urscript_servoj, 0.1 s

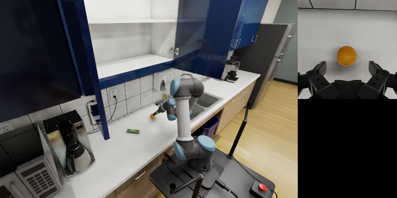R joints -214 -59 123 -187 -67 -30, 628 -143 275, 64 4 -77, 6 -100 -1, 85. Camera -254 724 1158, 66 -57 -50, -65 -76 0
servoj([-3.7306, -1.0293, 2.1407, -3.2669, -1.1686, -0.5265])
rq_move(1)

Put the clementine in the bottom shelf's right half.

servoj([-3.6973, -0.9173, 2.0730, -3.3229, -1.1874, -0.4966])
